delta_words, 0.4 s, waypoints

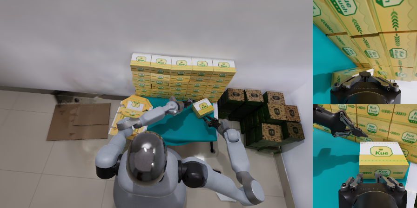R 423 1239 547, -35 60 72, 90 0 44, 31. L 349 1214 688, 75 47 47, 40 -88 24, 0. Camera 1303, 2 88 48, 100 -2 0

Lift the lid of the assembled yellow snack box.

R left 2 down 1 away 6 close 1 L down 14 away 3 tipleft 1
